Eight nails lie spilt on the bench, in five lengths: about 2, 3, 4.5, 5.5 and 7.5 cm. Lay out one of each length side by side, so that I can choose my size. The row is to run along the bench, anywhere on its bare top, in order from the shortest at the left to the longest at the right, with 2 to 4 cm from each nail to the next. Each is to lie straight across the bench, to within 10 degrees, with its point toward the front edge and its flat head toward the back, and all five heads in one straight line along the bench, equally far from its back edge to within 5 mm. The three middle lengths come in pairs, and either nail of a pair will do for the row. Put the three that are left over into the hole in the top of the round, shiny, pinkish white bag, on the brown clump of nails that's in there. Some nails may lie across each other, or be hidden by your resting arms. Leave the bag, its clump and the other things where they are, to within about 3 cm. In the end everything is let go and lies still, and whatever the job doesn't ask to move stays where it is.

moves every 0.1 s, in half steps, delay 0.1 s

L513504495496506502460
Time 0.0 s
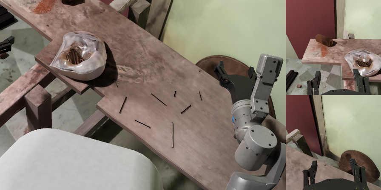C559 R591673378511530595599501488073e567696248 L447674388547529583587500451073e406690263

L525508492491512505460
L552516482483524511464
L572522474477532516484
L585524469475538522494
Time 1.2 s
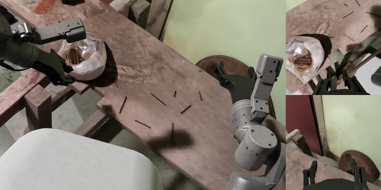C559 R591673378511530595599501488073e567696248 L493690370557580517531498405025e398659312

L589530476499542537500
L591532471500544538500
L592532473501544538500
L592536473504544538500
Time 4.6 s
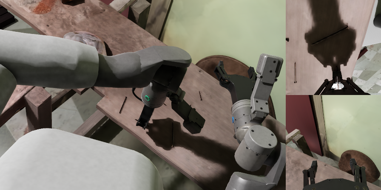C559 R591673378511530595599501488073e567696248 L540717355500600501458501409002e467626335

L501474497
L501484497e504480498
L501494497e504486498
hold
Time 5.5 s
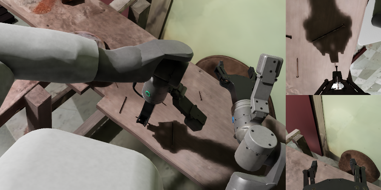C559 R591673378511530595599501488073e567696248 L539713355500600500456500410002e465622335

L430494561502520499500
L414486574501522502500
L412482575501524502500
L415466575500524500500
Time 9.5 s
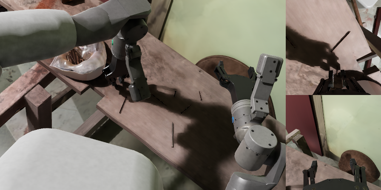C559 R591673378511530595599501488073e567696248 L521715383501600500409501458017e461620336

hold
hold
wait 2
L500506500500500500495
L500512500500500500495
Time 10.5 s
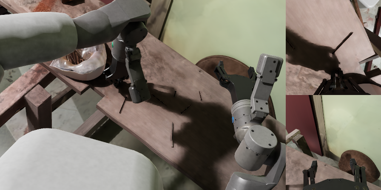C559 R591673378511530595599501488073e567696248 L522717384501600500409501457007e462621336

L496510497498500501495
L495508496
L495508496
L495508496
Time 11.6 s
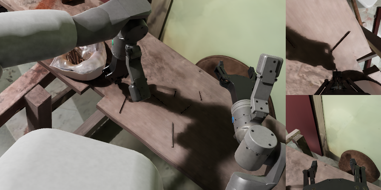C559 R591673378511530595599501488073e567696248 L521714384500600500409500458001e461620336

L502492499
hold
hold
L499492498
L500486500
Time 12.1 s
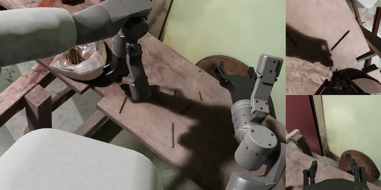C559 R591673378511530595599501488073e567696248 L521713384500600500409500458001e461619336

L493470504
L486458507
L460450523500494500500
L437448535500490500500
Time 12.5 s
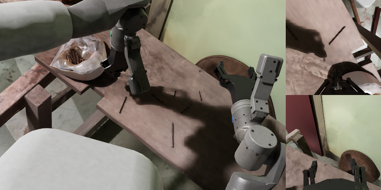C559 R591673378511530595599501488073e567696248 L518707385500600500410500457001e458615336

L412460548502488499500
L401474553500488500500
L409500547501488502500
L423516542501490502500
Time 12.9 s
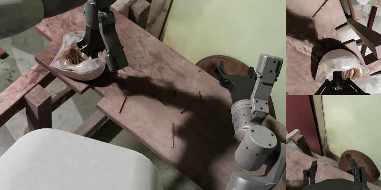C559 R591673378511530595599501488073e567696248 L501700394500600500414500450000e449612337

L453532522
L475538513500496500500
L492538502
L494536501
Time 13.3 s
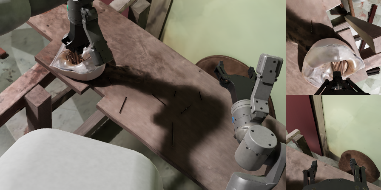C559 R591673378511530595599501488073e567696248 L493706398500600500415500447000e445615337

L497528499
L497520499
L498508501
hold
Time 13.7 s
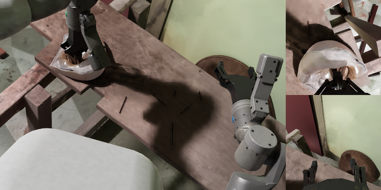C559 R591673378511530595599501488073e567696248 L493710398501600500416500446000e445617338

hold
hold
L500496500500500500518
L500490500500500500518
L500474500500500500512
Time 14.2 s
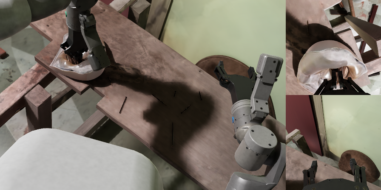C559 R591673378511530595599501488073e567696248 L493710398500600500416500446011e445617338

L502460499
L519456493500502500500
L536458482500506500500
L567472463501510497500
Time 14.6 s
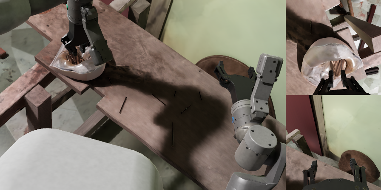C559 R591673378511530595599501488073e567696248 L494703398500600500415500447017e446614337

L585486451501512497500
L591508446500514500500
L587524451500514500500
L559538463497510499500
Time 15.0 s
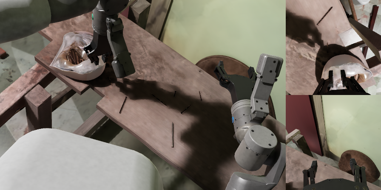C559 R591673378511530595599501488073e567696248 L510702389500600501411501454017e452612336

L535542477
L514540493e520516499
L504538495
L497534499
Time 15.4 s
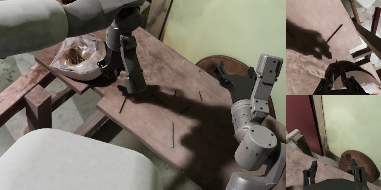C559 R591673378511530595599501488073e567696248 L517709385501600500410501457017e458616336

L497534499
L500526500
L499516498
L500506500
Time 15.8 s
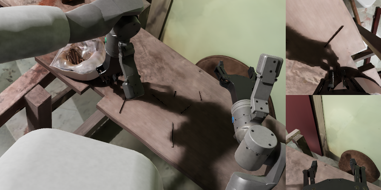C559 R591673378511530595599501488073e567696248 L517715385501600499410500457017e459618336

hold
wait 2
L500508500501500502495
L500512500500500500495
L500514500500500500494
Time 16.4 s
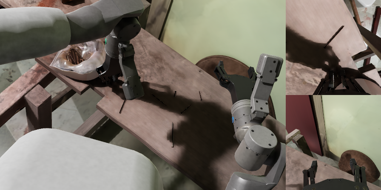C559 R591673378511530595599501488073e567696248 L517716385500600500410500457015e459619336

L498510501500500500495
L497510499500500500495
L495510498501500502495
L494510497499500503495
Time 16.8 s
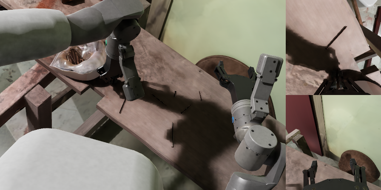C559 R591673378511530595599501488073e567696248 L518717385501600500410501457004e460620336

L494508497e495512503
L494508497
L495508496
L495504496
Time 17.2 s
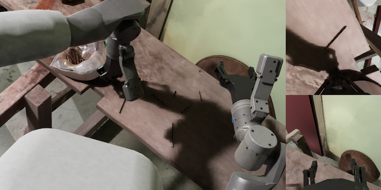C559 R591673378511530595599501488073e567696248 L518718385501600500410501457001e459621337

L494502497498500501507
L494492497
L495480496
L502474499
L503474501
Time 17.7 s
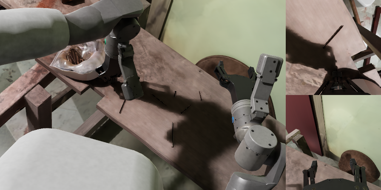C559 R591673378511530595599501488073e567696248 L517716385500600500410500457001e458620337

L502484499
L501492497
hold
hold
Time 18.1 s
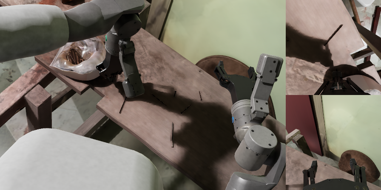C559 R591673378511530595599501488073e567696248 L517713385500600500410500457001e458618336

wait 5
L500494500
L500486500
L499470503
L497460504
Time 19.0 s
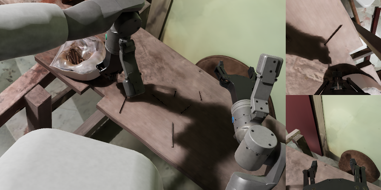C559 R591673378511530595599501488073e567696248 L517711385500600499410500457001e457617336

L479452515502498499500
L460450523502494499500
L429462541500490500500
L410474553500488500500
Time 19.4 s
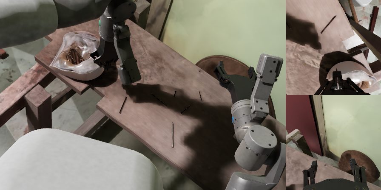C559 R591673378511530595599501488073e567696248 L511702388500600500411500454001e453612336

L410498553500486500500e462496501
L423514547500488500500
L450530530501494502500
L472540516
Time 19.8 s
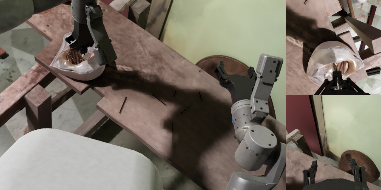C559 R591673378511530595599501488073e567696248 L495702397501600500415500447001e446612337

L492542502
L496538500
L498526501
L498518501
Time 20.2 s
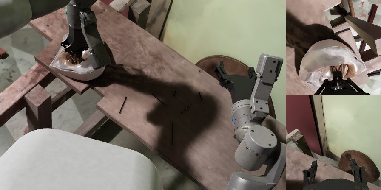C559 R591673378511530595599501488073e567696248 L493709398501600499415500447001e446616337

L499510503
L498506501
hold
hold
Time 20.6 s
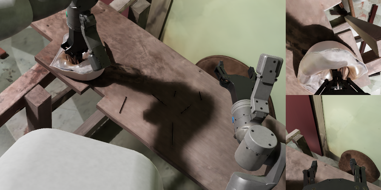C559 R591673378511530595599501488073e567696248 L493710398501600499415500447001e446617338

L498496501500500500517
L498488501500500500517
L500472500500500500512
L504460498
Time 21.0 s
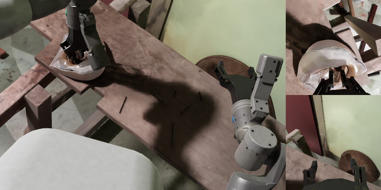C559 R591673378511530595599501488073e567696248 L493709398500600499415500447017e446616337

L519458485502514499500
L533460472502526499500
L558476447500544500500
L574490430500556500500
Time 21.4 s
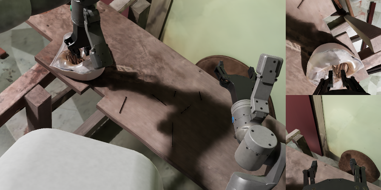C559 R591673378511530595599501488073e567696248 L497701394500600500409500458018e446611336

L584518418500562500500
L581534422500560500500
L577550422498558501500
L576558425498558501500
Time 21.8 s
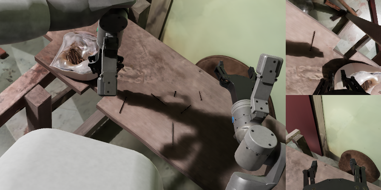C559 R591673378511530595599501488073e567696248 L513705379500600501400500500018e451609335

L561552435498548501500
L550542445498538501500e526534502
L527526470500520500500e509530504
L517518480497508499500
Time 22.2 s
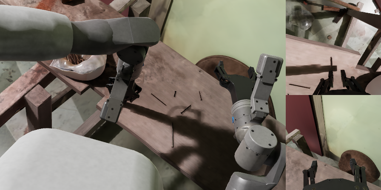C559 R591673378511530595599501488073e567696248 L524714368500600501405499531018e458614336

L504508495
L502504499
hold
hold
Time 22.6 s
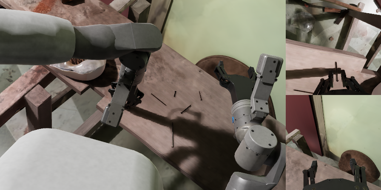C559 R591673378511530595599501488073e567696248 L525716366500600500406500533018e459616336

hold
L502506499500500500495
L502510499500500500495
L501512497500500500494
L498512501500500500495
L498510501500500500495
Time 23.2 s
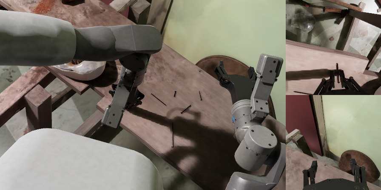C559 R591673378511530595599501488073e567696248 L526717366500600500406500534011e459617336

L496510500500500500495
L492510502501500502495e491516505
L491508500e491516505
L495508498
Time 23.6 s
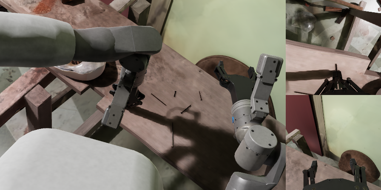C559 R591673378511530595599501488073e567696248 L527718366501600500406501534002e459618336

L495508498
L493504499
L493502499499498503507
L495492498
